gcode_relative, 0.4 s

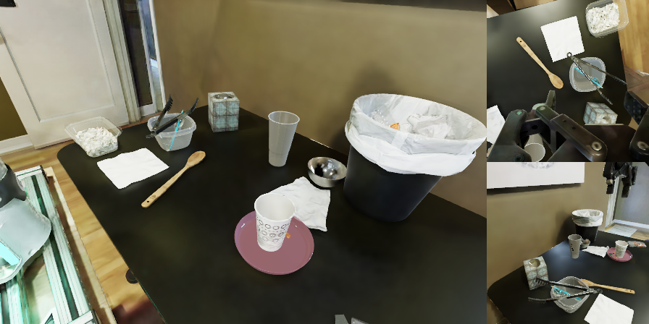R 387 163 488, -7 23 -97, 22 95 21, 89. Camera 120 -491 501, 56 61 -56, 76 -64 5

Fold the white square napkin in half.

G91 G1 X-28.3 Y0.9 Z-56.6 A-3.7 B-1.6 C5.2 S78.6
